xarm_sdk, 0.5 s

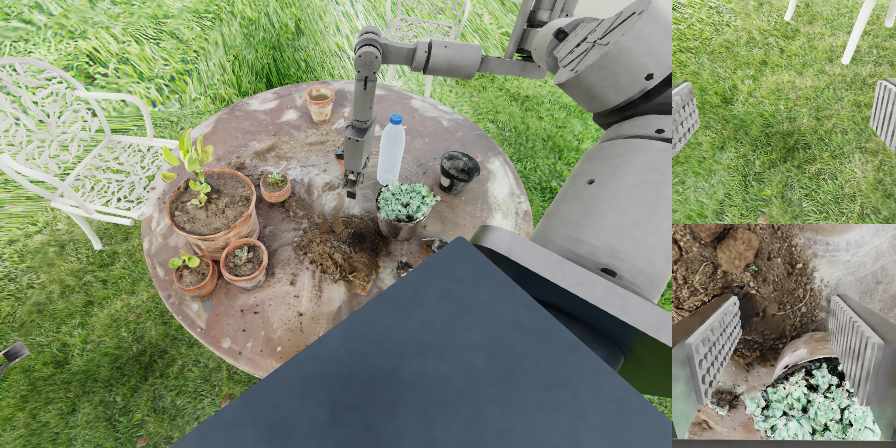R 452 -405 164, 1 -1 -100, 54 -84 1, 46. L 602 450 41, 73 2 -68, 2 -100 -1, 81. Base. Head -36 54. Camera 47 -36 777, 45 -35 -82, -59 -81 1
right.set_servo_cartesian([451.9, -405.2, 164.0, 179.4, -0.3, 32.5])
right.set_gripper_position(486)
left.set_servo_cartesian([601.6, 449.7, 40.7, -179.2, -47.1, 0.5])
left.set_gripper_position(849)
base.move(0.0, 0.0, 0.0)
head.move(-35.6, 54.4)

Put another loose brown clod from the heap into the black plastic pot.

right.set_servo_cartesian([454.7, -378.4, 153.6, 179.8, 0.1, 37.4])
right.set_gripper_position(510)
left.set_servo_cartesian([601.6, 449.7, 40.9, -179.2, -47.1, 0.5])
base.move(-0.1, -0.1, 0.0)
head.move(-35.5, 54.3)
